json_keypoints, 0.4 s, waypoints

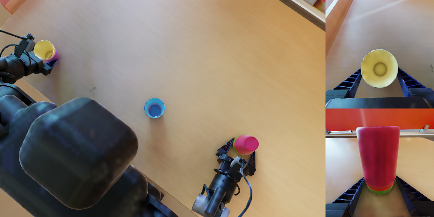R 371 -354 10, 96 10 -27, 10 -99 0, 89. L 194 464 63, 74 0 -67, -1 -100 0, 90. Camera 143 -139 1253, 12 10 -99, 61 -80 0
{"right": {"points": [255.9, -365.9, 43.0, 365.1, -299.5, 10.2, 376.5, -408.4, 10.6]}, "left": {"points": [104.7, 463.9, 143.5, 193.4, 408.6, 63.0, 194.0, 518.5, 63.2]}}

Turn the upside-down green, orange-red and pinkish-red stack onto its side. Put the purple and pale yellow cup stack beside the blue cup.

{"right": {"points": [258.1, -365.4, 45.0, 368.3, -313.1, 10.9, 376.8, -393.6, 10.9]}, "left": {"points": [105.5, 463.3, 143.5, 194.4, 423.3, 62.8, 194.3, 503.8, 62.9]}}
